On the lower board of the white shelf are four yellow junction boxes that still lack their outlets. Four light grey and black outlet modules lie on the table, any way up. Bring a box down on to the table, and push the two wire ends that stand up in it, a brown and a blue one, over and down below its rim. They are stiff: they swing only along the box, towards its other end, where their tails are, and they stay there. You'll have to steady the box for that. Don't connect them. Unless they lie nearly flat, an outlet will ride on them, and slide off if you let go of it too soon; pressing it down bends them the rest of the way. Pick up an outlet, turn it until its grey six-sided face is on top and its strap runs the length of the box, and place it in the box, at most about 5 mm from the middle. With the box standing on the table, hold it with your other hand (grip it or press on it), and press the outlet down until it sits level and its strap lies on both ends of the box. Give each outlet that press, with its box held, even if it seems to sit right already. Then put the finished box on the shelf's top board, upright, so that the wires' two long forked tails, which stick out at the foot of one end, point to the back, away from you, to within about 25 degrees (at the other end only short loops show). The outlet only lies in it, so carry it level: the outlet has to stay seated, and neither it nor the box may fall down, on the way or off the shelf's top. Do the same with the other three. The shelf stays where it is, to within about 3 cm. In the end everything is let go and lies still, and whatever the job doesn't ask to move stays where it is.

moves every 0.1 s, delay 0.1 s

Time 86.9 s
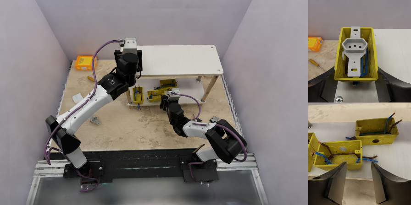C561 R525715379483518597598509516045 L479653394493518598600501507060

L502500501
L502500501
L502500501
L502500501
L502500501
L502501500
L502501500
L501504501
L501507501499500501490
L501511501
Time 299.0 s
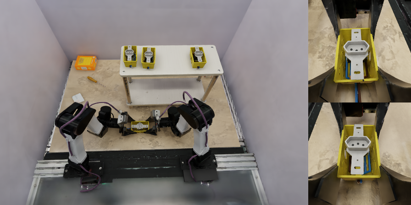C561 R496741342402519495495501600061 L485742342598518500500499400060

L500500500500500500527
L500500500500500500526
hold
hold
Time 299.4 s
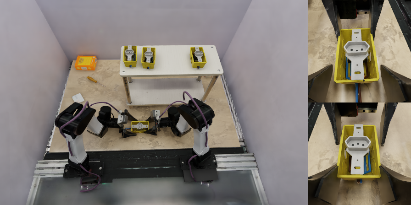C561 R496741342402519495495501600060 L485742342598517500500499400085

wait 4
L490501493496502501500
L480501487493503502500
L474496488494504501500
L472491490497504499500
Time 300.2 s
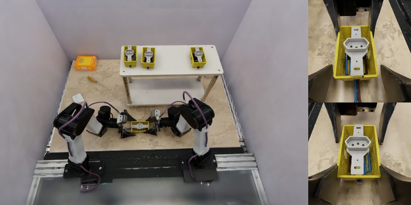C561 R496741342402519495495501600060 L482742342598519500501497400085

L472493489497503499500
L472496489495502500500
L473498490492496505500
L474498491490491509500
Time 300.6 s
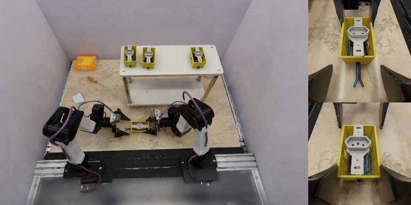C561 R496741342402519495495502600060 L473740342598521502503496400085

L478493491490487511500
L478494490490483514500
L478496487489480514500
L478498485488479513500
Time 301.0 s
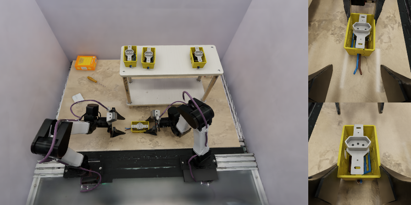C561 R496741342402518495495502600060 L467735342595529513515496401085

R501488499 L479497486489478512500
R501475498499499500490 L480496487489478511500
R504461498 L482496489490480509500
R505448500502499501490 L484497491491481508500
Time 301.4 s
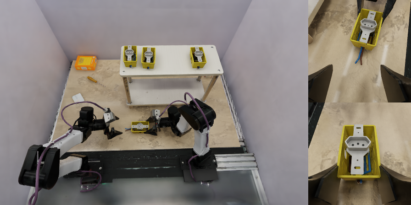C561 R496740341402520494495505600060 L462729340587537531535498406085

R506448502504499502490 L486501490490484507500
R509450503503501501490 L487502489491485506500
R511452506502503500490 L487500490492485505500
R511448509503505500490 L488498492493485505500
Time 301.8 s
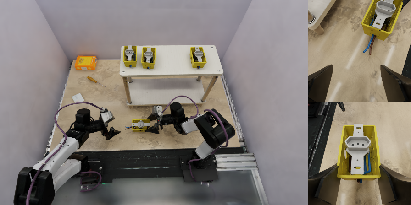C561 R498727339402520494495506600060 L459724339580542544548499412085

R510443510505505501490 L489497493494486505500
R511443509505506501490 L489498494495486504500
R512445508504506500490 L489495496496487504500
R514444507504507500490 L491495499497490503500
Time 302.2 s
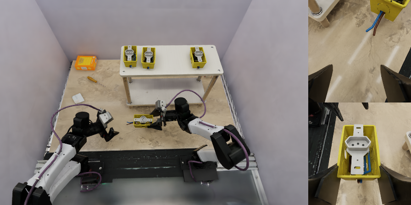C561 R502713340402520498499506600060 L456722337573545552558500418085

R514443507504507500490 L494498500497493502500
R515442506504508500490 L497499502497496501500
R515442506505508500490 L499498502498497500500
R515442505505509500490 L500497502
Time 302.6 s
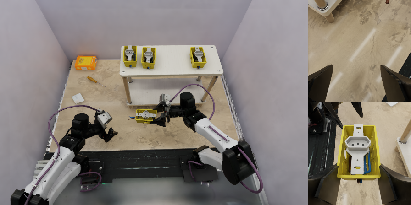C561 R506699340402520503504507600060 L454722336569547556563500422085

R516442505505509500490 L500496502
R517442505505510500490 L501496502
R518442506505510500490 L501496502
R518442506505510500490 L501498501
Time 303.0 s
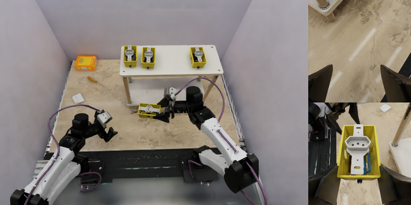C561 R510685340403521509510507599060 L454721336568547556564500423085

R518442505505511500490
R519442505505511500490
R519443504505512500490
R521443506505513500490
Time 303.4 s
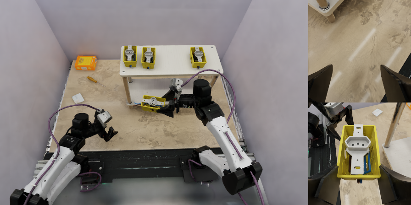C561 R514671342404521516518508598060 L454721336568547556564499423085

R521444506505514500490
R521444507505515500490
R516459506505512499490
R517460508505514499490
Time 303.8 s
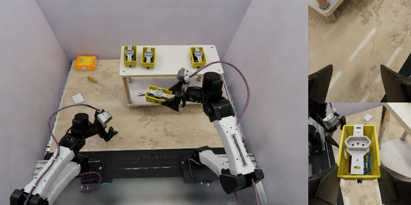C561 R519657343406521527529508595060 L454721336568547556564499423085

R519459512505516499490
R523450516507520499490
R519455513508517499490
R519457514509519499490
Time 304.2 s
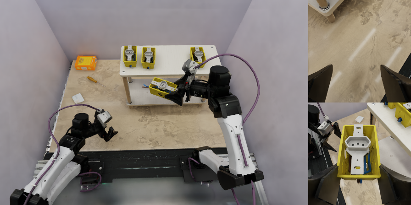C561 R523647346410522538540509591060 L454721336568547556564499423085

R521459519508521499490
R521461520508521499490
R523457526510524499490
R525458530510527500490
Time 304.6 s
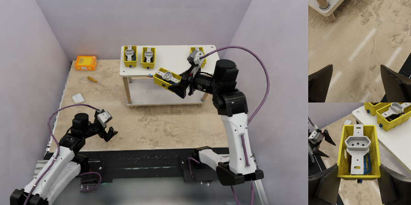C561 R526640351417524550553508584060 L454721336568547556564499423085

R522462525511523500490
R523461530512525500490
R522460532513527501490
R522459538514530501490
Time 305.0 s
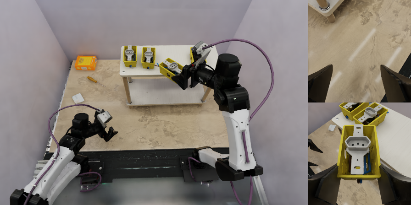C561 R531636359429525566569507572060 L454721336568547556564500423085

R523459542515532502490
R524462545515533502490
R524462547516534502490
R523462546517535503490
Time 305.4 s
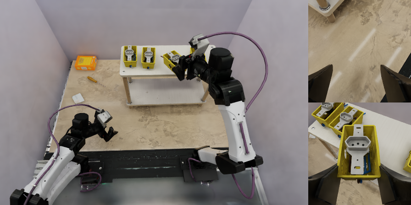C561 R533637370447529580584505554060 L454721336568547556564500423085

R522462545518535503490
R522462542518536504490
R523464540518536504490
R519464533518532505490
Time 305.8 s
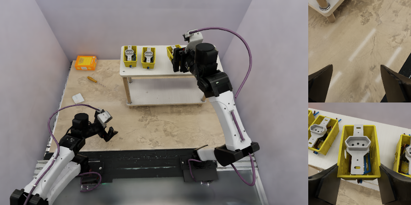C561 R534640383471531591595501530060 L454721336568547556564500423086

R515463527518528505490
R511471517519518506490
R507481510518510506490
R508493504516506505490
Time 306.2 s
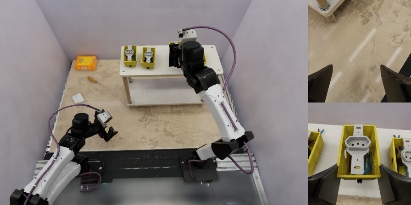C561 R533644392489529595599498512060 L454721336568547557564500423086

R509494500514505504490
R510484499515505505490
R510477498514505505490
R510481499512505504490
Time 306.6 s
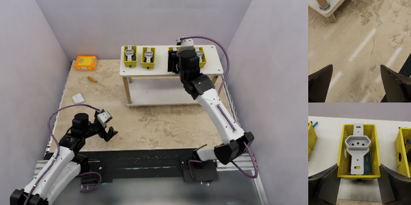C561 R533653392489527596599499512060 L454721336568547557564500423086

R510485499510505503490
R510488499509505502490
R510490499508505501490
R510493499506505500490
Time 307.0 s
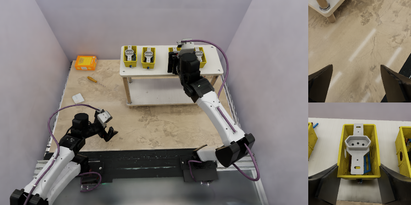C561 R533654392489524597599500511060 L454721336568547557564500423086

R510492499505505500490
R510495499504505499490
R510498499504505499490
R511501499503505499490
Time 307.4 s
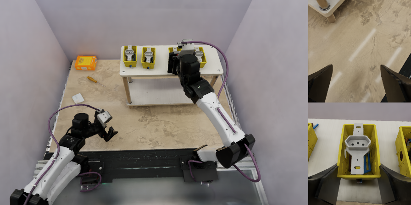C561 R533654392489522597599501511060 L454721336568547557564500423086

R510501499502505498490
R510501499501505498490
R510501499501505498490
R510501499501505498490
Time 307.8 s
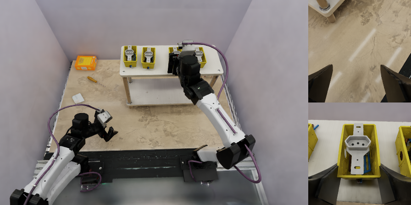C561 R534654392489520597599502511060 L454721336568547557564500423086

R510501499501505498490
R510501499501505498490
R510501500501505498490
R510502500500505497490
R509502500500504498490
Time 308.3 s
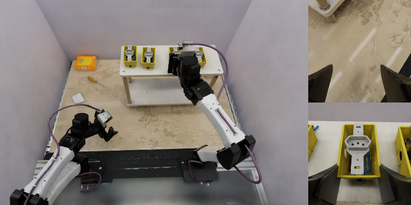C561 R534654392489519598599502510060 L454721336568547557564500423086

R507502499499503498490
R505502499
R504502499
R503502499
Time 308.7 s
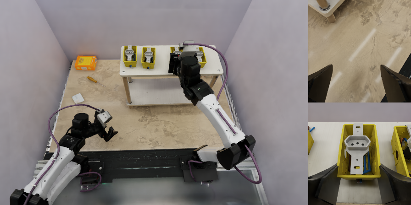C561 R535654392492519598600502508060 L454721336568547557564500423086

R501502498
R500502498
R500502498
R501502499
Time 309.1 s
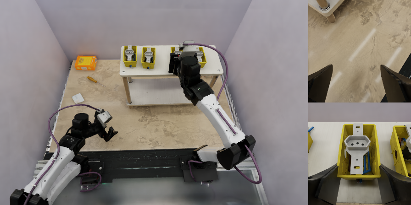C561 R535654392493519598600501507060 L454721336568547556564500423086

hold
hold
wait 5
R499501499499499500518
R499501499500499500518
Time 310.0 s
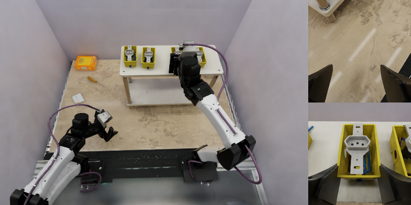C561 R536654392493519598600500507061 L454721336568547556564500423086

R498500500500499500515
R495486505506499503500
R495486505506499503500
R496486505506499503500
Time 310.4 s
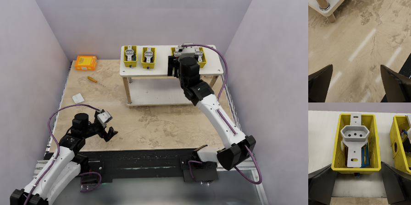C561 R537658391494525597600497507077 L454721336568547556564500423086

R496486505506499503500
R496486505506499503500
R496486505506499503500
R499489493504500502500
R503493481501501500500
R504496479
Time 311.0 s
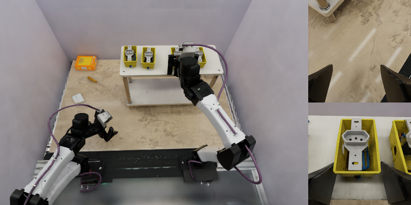C561 R536656391494522597600498506077 L454721336568547556564500423086

R504494473
R503495473
R502498474
R502501480497501499500
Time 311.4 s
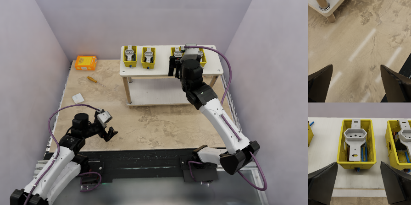C561 R537652386494520598600499507077 L454721336568547556564500423086

R502497478499501500500
R501491474501500501500
R500492476
R502495482
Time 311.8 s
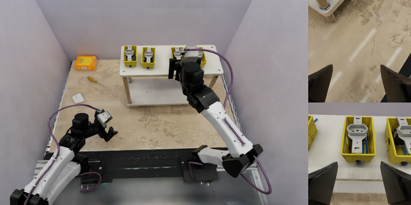C561 R536650381493519598600498508077 L454721336568547556564500423086

R503502490
R502508495496501500500
R501509495496501500500
R500508495496501500500
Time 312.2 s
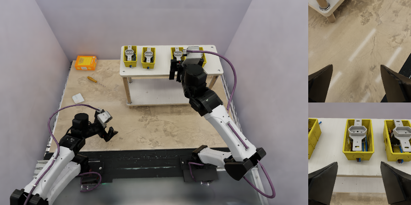C561 R537648379493517598600499508077 L454721336568547556564500423086

R500506496
R500503497
hold
hold
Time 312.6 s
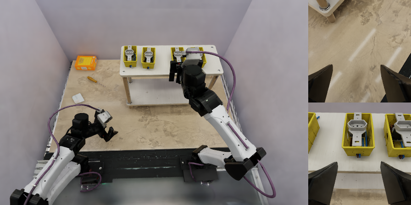C561 R537650378494520598600499507077 L454721336568547556564500423086

R500497499
R499496500
R499496500
R500496500
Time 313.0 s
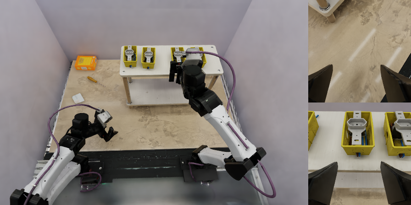C561 R537651377494521598600499507077 L454721336568547556564500423086

R500496500
R500497500
R500496500
R500496500
R500497500
R500497500
R500497500
R500497500
R500497500
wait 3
